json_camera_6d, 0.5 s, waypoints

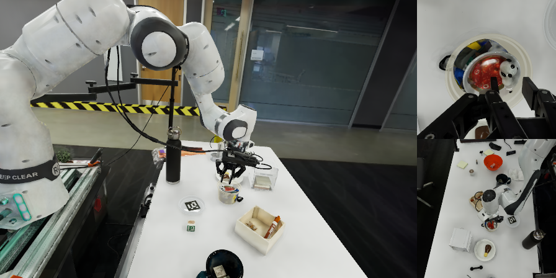R 78 186 916, -22 89 39, -98 -21 -5, 34. Camera 615, 10 -92 -38
{"arm": {"position": [0.078, 0.186, 0.916], "rotation": [-0.035, 0.396, -0.918, -0.975, -0.213, -0.054], "gripper": 0.034}}

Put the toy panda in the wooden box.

{"arm": {"position": [0.077, 0.212, 0.927], "rotation": [-0.026, 0.394, -0.919, -0.973, -0.220, -0.068], "gripper": 0.034}}
